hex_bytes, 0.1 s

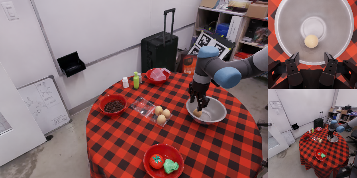R 286 603 627, 0 100 -1, 26 -1 -97, 58. Camera 712, -3 62 79, 100 4 0

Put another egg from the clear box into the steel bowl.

7047958028028015DE51E
